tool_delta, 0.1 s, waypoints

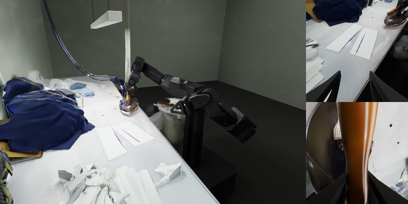R -201 459 1392, -39 92 -2, -91 -39 -15, 30. L 104 334 819, -74 51 44, 51 0 86, 49. Base. Camera 585, 0 34 94, 100 0 0

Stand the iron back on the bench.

R495487519500502501470 L499500501501499500501 B500500500
